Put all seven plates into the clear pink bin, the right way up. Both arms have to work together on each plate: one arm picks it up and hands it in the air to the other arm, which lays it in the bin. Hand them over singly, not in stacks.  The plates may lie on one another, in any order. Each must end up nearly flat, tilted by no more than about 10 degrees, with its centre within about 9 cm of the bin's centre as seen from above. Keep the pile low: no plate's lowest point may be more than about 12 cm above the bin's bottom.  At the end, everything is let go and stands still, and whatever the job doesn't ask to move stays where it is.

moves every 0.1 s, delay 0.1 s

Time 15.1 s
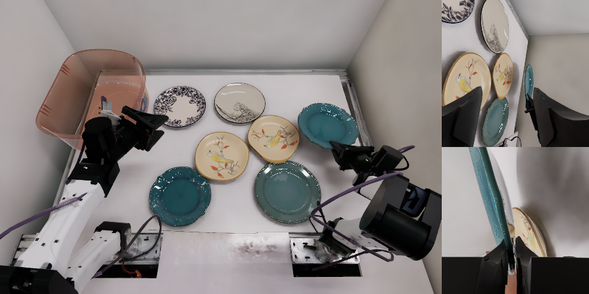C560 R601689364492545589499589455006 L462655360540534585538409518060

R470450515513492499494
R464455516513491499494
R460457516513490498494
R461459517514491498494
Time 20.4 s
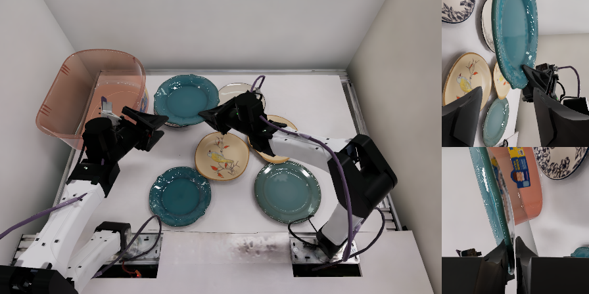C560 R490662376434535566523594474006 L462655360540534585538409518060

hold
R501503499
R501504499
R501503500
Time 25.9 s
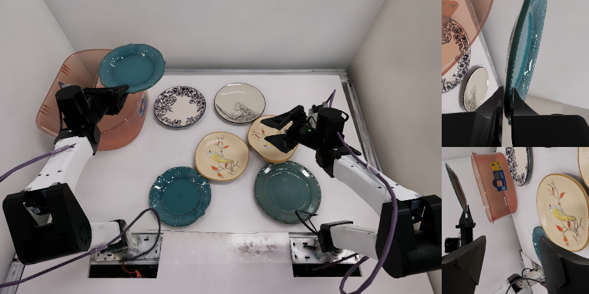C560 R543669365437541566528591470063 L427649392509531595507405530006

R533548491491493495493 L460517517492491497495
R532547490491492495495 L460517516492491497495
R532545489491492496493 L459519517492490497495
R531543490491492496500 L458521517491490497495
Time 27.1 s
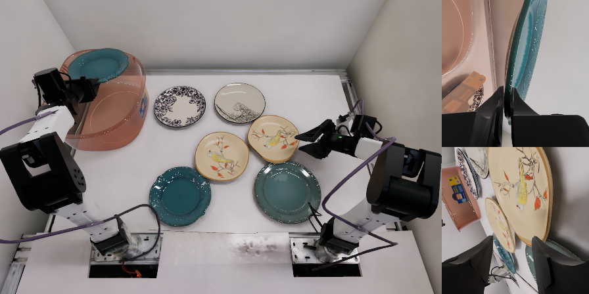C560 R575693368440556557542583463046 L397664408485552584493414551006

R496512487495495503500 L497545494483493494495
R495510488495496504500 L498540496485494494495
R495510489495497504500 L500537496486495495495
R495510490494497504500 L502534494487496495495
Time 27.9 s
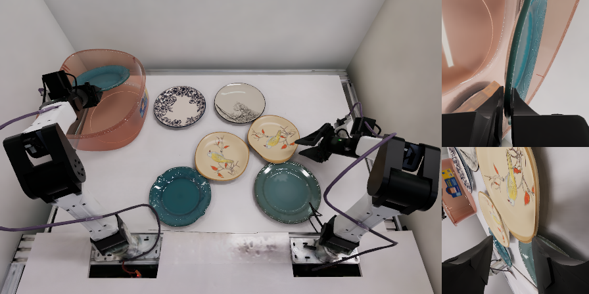C560 R575696365436556552541583461046 L395673408483563576487422562006

L503533493488496495495
L504531492488497496495
L503528492490497496495
L502524492491497496495
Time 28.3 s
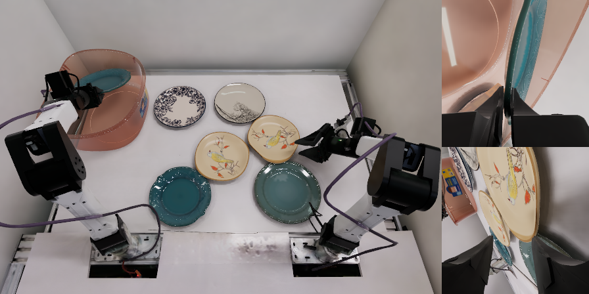C560 R574696365436556552541583462046 L395676409483566573486425564006

L503522492492498496495
L503522492492498496495
L503522492492498496495
L503521492492498497495
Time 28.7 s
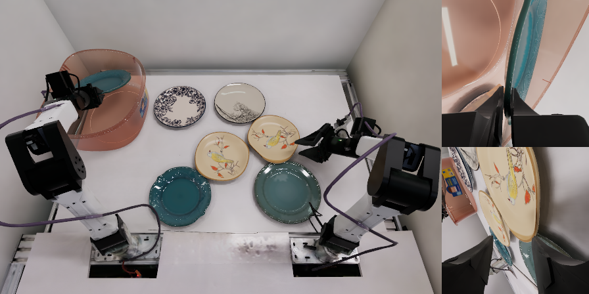C560 R574696365436556552541583462046 L395677408483567572485426565006

L502516493494499498495
L502509495496499499495
L501503498
hold
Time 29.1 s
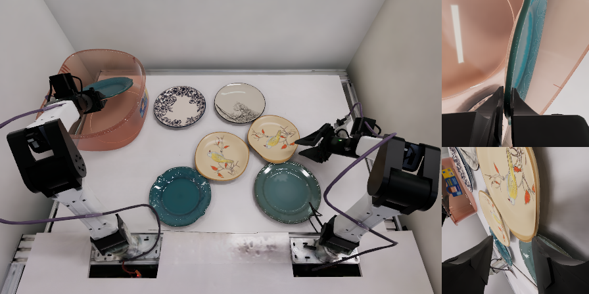C560 R574696365436556552541583461046 L396682407483572568482430569006

hold
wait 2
R500508500 L500508500
R499515500 L500517500
R499526500 L500529500
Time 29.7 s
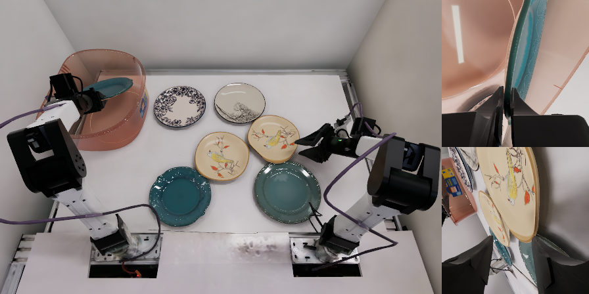C560 R575697365436556552541583461046 L396682407483572568482430569006

R499531501 L500541499
R499532503 L501543498
R499531505503500499500 L501537498
R497520508504500498500 L500520501
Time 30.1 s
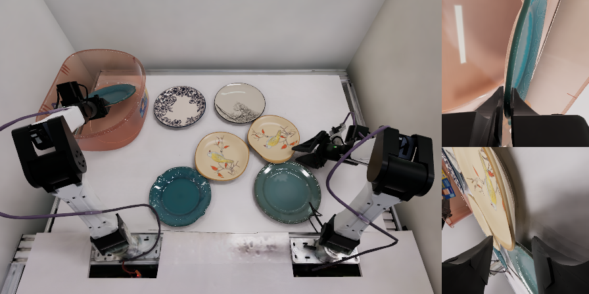C560 R574707363435557551540582458046 L396693406484573566481432571006

R495509510504500498500 L499506503504501501495
R493509511502501495500 L500508498497501499514
R489511513500501495500 L501516492489501497500
R486512514499501495500 L503524486481501495513
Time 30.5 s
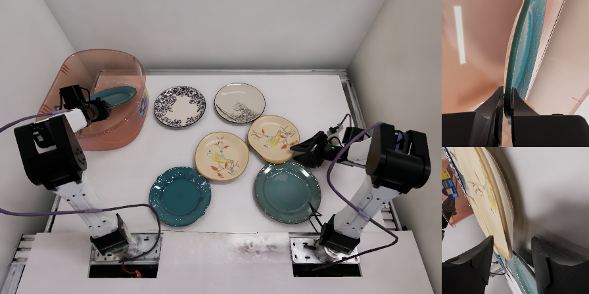C560 R572709366433552553538585463045 L395694407483572567482431570018

R486512514498502495500 L504532481474501493500
R488510514498502495500 L506541472468500492511
R491508514497503494500 L509549464464501491511
R496508511497503494500 L510546463469501492507
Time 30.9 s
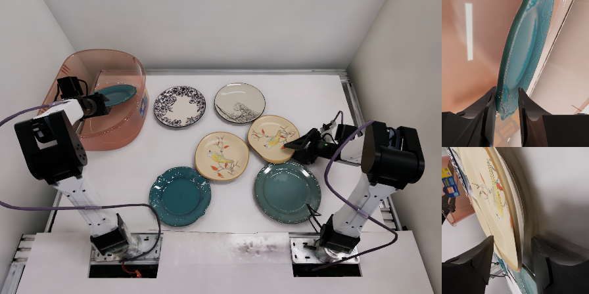C560 R567709369432551552537586464044 L394695409486580558479440577026

R499508508497503494500 L510538465475502494500
R502508506498503495500 L510530468481502496500
R502508505498503495500 L508524473485502497500
R503507504499503495460 L507522477487502498500
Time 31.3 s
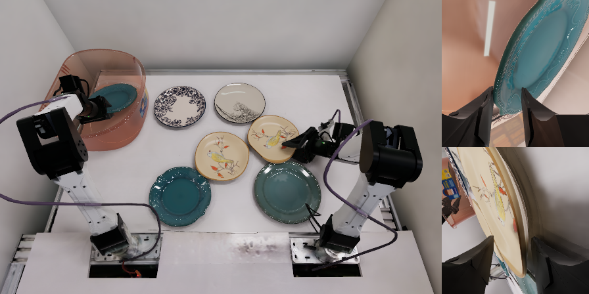C560 R566709370432552552537585463044 L395700405490588547476452585030

R504507504499502495460 L506521479488502498500
R503504503499501496467 L505519481489501498500
R501500502500500497492 L505515485492501499500
R502501502500501497492 L505506483495501499500
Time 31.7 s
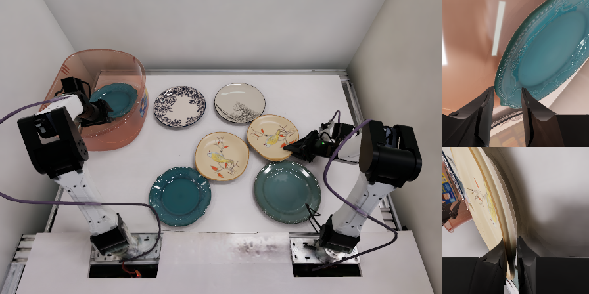C560 R567710370435555553539584462008 L396704402491591541477458588030

R502501502499501498492 L505499481
R501501502 L507485475
R501500502 L508471470
L506464476
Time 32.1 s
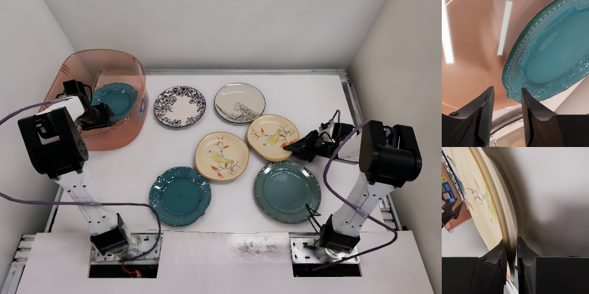C560 R567710370435555552540584462008 L398704398492592537478462590030

R500489502500501499492 L505449479503505501500
R498479501 L506445479503510502500
R496459501502501501492 L507439479504515502506
R494441502503501503492 L505429483506518502506
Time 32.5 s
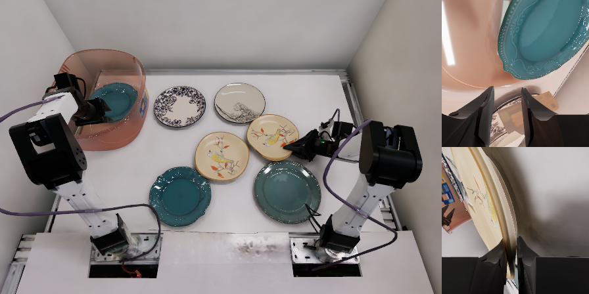C560 R567709370436557552541582460008 L399691395491591541484458589030

R490426503505500506492 L509424483509521503509
R484412507509498508492 L515426480510523503505
R484426508511496509492 L517451480507518501507
R475429508511495509492 L524461478507518500500
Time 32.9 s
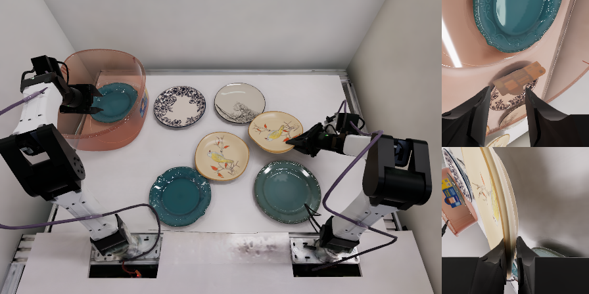C560 R566696370440560553541580456008 L400670393495586551502449586040

R467434506509495510492 L530468477508518500500
R456441505508495509492 L537472474509518499500
R451441508511495509492 L543475472511518499500
R450446512512497508492 L547483472511516499505
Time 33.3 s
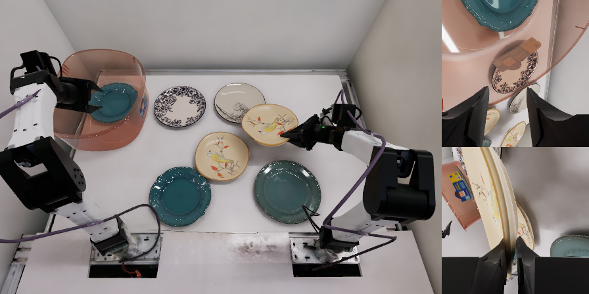C560 R558686370438560551540580456008 L407660388501582558516443581043

R452450515512498508492 L549489477511516499505
R452451519514499507492 L547493480512514499505
R451448522516499507492 L545493482513513499500
R450445525518499508492 L544494482513513499500
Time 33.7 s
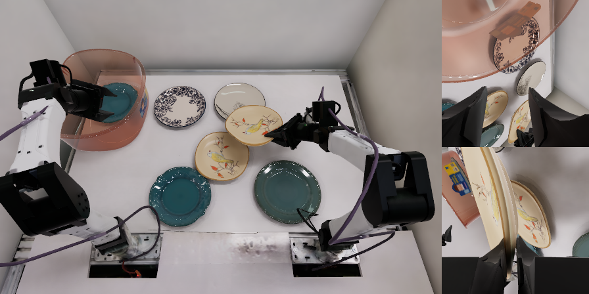C560 R544684368438563547542577452008 L421657380510577563527437573048

R450444526518499509492 L544493483514512499500
R449445526518500510492 L544493483514512499500
R448448526517500510492 L543494483514512498500
R447451525516500510492 L543494483514511498506
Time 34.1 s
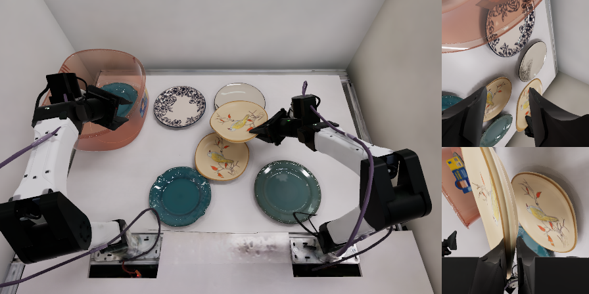C560 R530680370439563549543578454008 L434657374517571569536431562049

R446451525515499510492 L542494484514511497506
R446449526515500511492 L543495483513510496507
R445446526515500511492 L542495484513509496500
R445446524515500512492 L540495484512509496500
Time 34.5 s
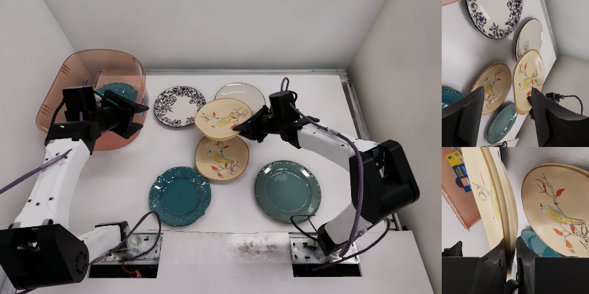C560 R516678372440563549545577455008 L447656367526563573544425549056

R448448522514500512492 L535496486511507496500
R459451519513500512492 L523497492509504496500
R464453519512500512492 L516498496507502496500
R468453518512500512492 L511499498505500497500
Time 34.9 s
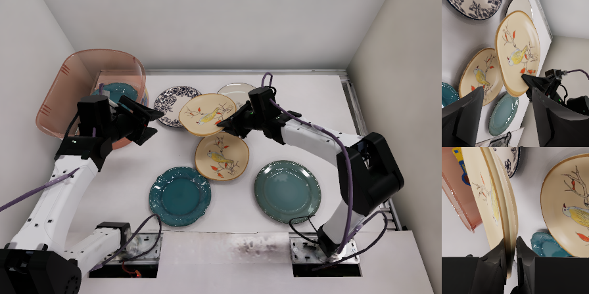C560 R504676373440563550546578457008 L458654362535555576547420537057

R468452519512500512492 L511501497504500497500
R468451516513499513492 L510501496504500497500
R472451515513498513492 L506502497504500497500
R475452515513498514492 L503502499503499497500
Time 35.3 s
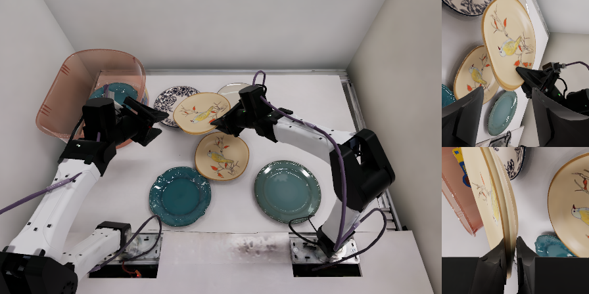C560 R499675374442564550546577456008 L462654361537553577547418533057

R476452516513498514492 L501502500502499498500
R475451515513498514492 L501502500
R474450515513498514492 L501502500
R473449514513498514492 L501502500
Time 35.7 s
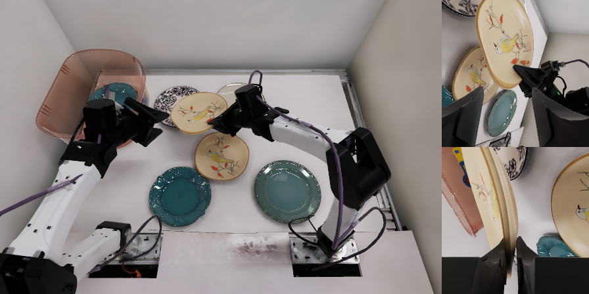C560 R497675375442564551546577456008 L462654361536552577547418533057

R475449514513498514492 L501502499
R478451514513498514492
R481452514512498514492
R483453514512498514492
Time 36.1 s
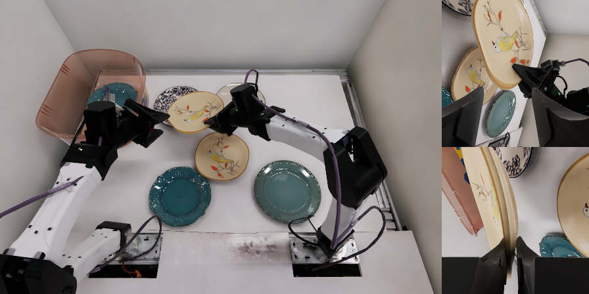C560 R494675375442564550547577457008 L462654361537551578546417533057

R483452514512498514492
R483451514513498514492
R484453514513498514492
R486459512512498512492
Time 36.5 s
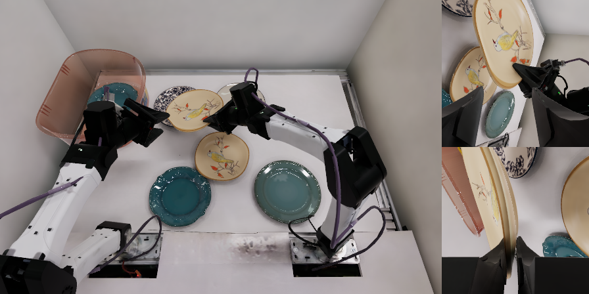C560 R493672376441562551545578457008 L462654361537550578545417532057

R489467509510498511492
R491473507509498509492
R493477506508499507492
R496481505507499505492
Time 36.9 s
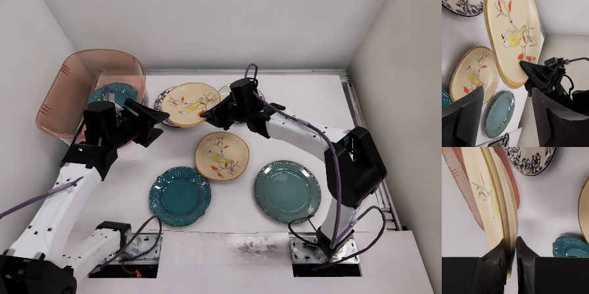C560 R491667377437556553541583461008 L462654361537550578545417532057

R498485504506500504492
R499489503504500503492
R500492501503500501492
R501496500
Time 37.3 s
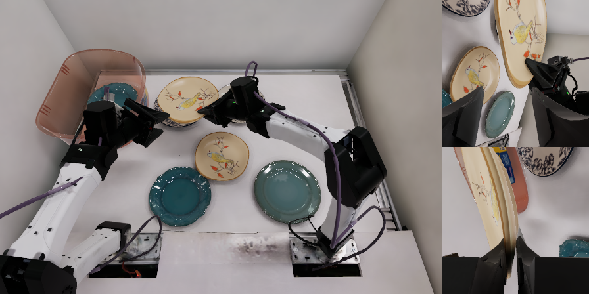C560 R489664379434551555538586465008 L462654361537550578545417532057

R502498499
R502498499
R502499499
R502501499
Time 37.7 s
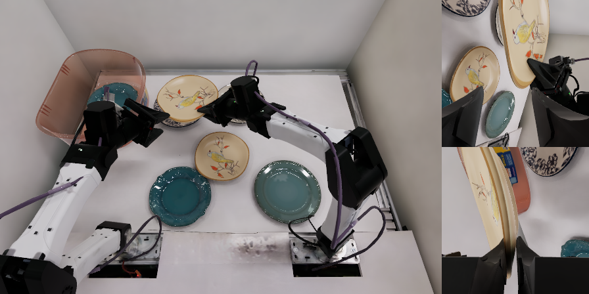C560 R489663379434550556537587466008 L462654361537550578545417532057

R502503499
R501505500
R501505499
R501505500
R501505500
R501505500 L504504505497499498500
R501504500 L507506511495498496500
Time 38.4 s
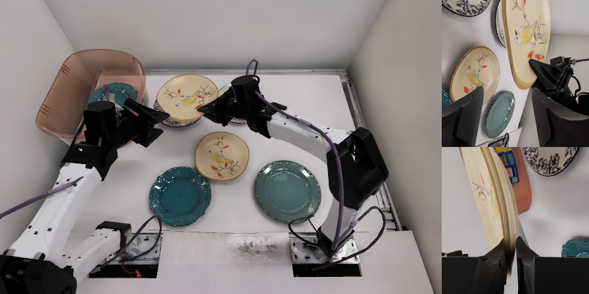C560 R489662379434550556537587466008 L462654361537550578545417532057

R501504500 L511509517492497494500
R501503500 L512506522492495492500
R500502500 L511499526495493491500
L511491529499491490500
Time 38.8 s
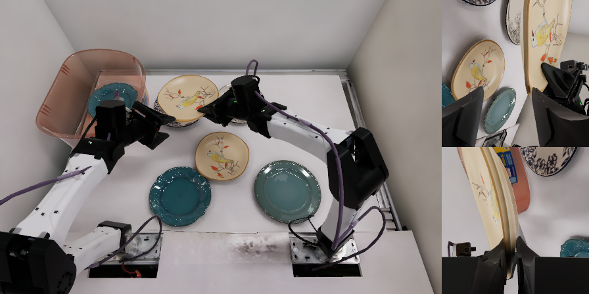C560 R490663379435551556538586466008 L466662363538558571542420543057

R497499498 L510490531500490489500
R496499497 L510491532500489487500
R496499498 L508490531501489487500
R497499498 L507488530502490488500
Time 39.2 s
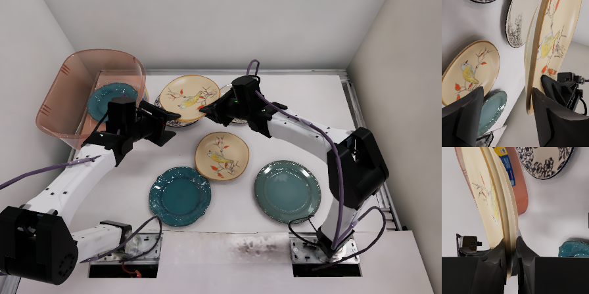C560 R491663379435552556538586465008 L469666368539561569532421552057

R497499499 L504484524504492491500
L502482519505494494500
L501481515506496496460
L500481513506497497460
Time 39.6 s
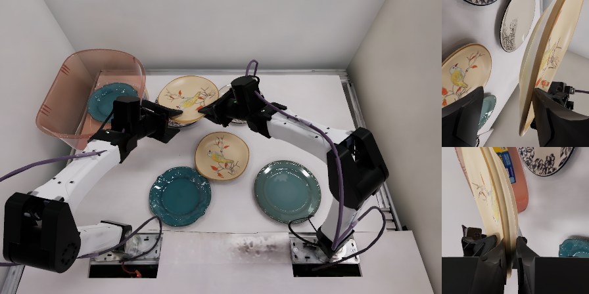C560 R490663378434551555538586466008 L471667372539559571524420555046

L500483512505497498460
R501499504 L498491507502497499480
R501499504 L498493506501498500486
R502500503 L498497504500498500491
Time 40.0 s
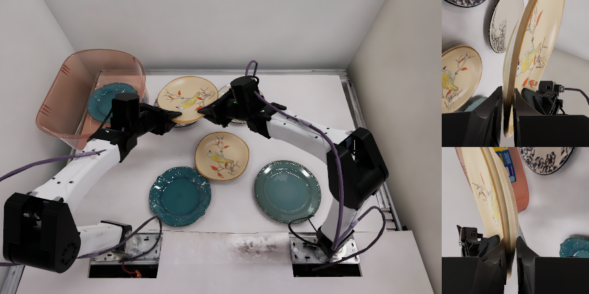C560 R490663378434551555538586465008 L471663374539555574521417551009

R501500502 L498497504500498500491
L498498503500498500491
R500501501500500500540 L498496502
R500502500500500500540 L498494502501498499491
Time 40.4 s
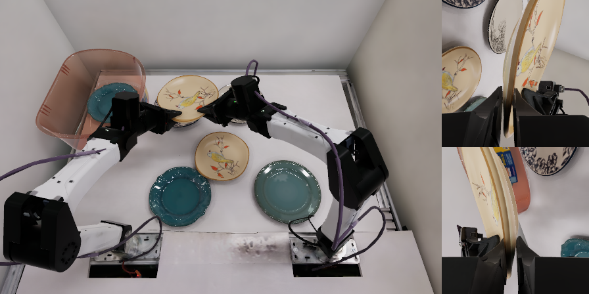C560 R489662379433549556536587467013 L471662375539555574521417551008

R501504499499500499540 L499491501503499499492
R504513496495501496539 L503477503508502498492
R505514496495501496535 L504475503510503498492
R505516496494501495522 L505473504511504497492
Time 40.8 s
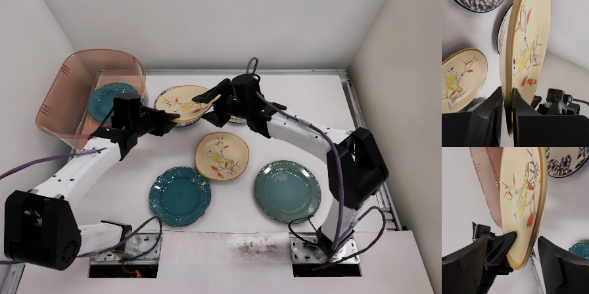C560 R488659380431544558533590471072 L469666374534562571520421559008

R511514491494501495500 L507468507513504496492
R516511486494501495500 L507466508515504496492
R523505479494500495500 L508466508515505496492
R528505473494500495500 L508466508515504496492
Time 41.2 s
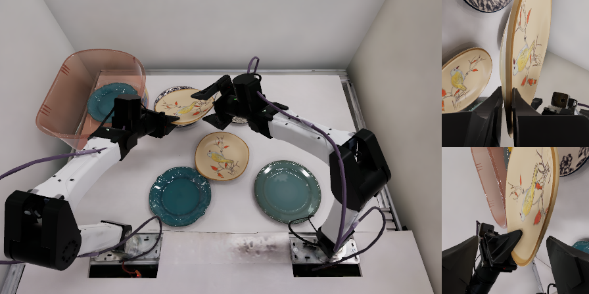C560 R490656378431544558533590471083 L469668373534563570520423560008

R533507472494500495500 L508466508515504496492
R535511472493500494500 L508467508514504496492
R535515472492500493500 L499467511514502496492
R534516471492499493500 L490471514511500497492
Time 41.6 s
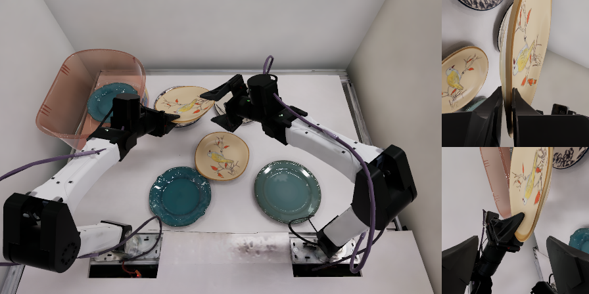C560 R497649372431542559531591472083 L470664373536560572520420557008

R534527472491496492500 L478476517509496499492
R535536473491494491500 L466478521507492500492
R531551479490491490493 L461479523506491500492
R526562482490488489493 L459479523505491500492
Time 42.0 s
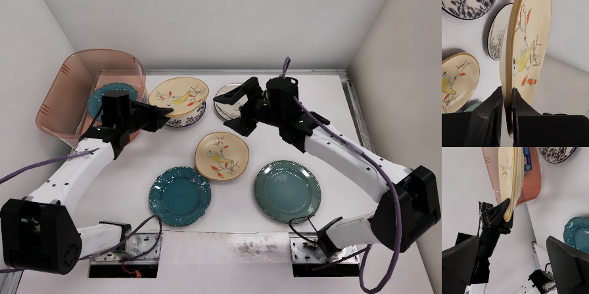C560 R509647365431542558532591473082 L461659378533554577516416552008

R522566484490485490490 L460483522504491500492
R520566485490484490494 L460490521502491500492
R519565486491484491491 L460498521500492500492
R517566486491483492494 L459503522499492500492
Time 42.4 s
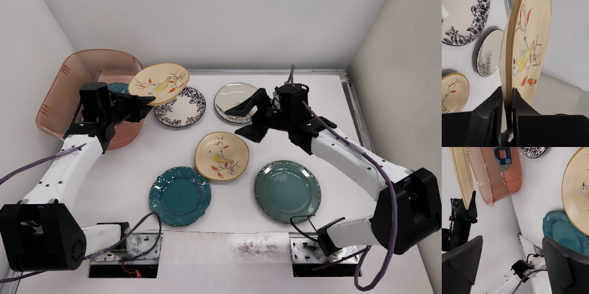C560 R515657364428547551539588473072 L450653382525550583511414549008

R518566484491483492492 L458504523499491501492
R518564484492483493495 L458503523499491501492
R519561483493483493492 L459501523500491500492
R519561482493483493494 L458500523501491500492
